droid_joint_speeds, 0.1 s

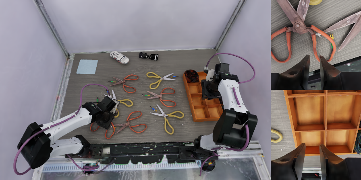R joints -14 82 64 -52 -5 -14, 277 -366 129, 34 1 -94, 1 -100 0, 25. L joints -41 66 35 -45 -4 -16, 136 189 55, 23 -11 -97, -41 -91 0, 20. Camera -169 -4 955, 51 3 -86, 2 -100 -3

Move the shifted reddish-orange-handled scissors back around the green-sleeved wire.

[0.00, 0.00, 0.00, 0.00, 0.00, 0.00, 0.73, 0.01, 0.06, -0.05, 0.12, -0.01, 0.01, 0.77]
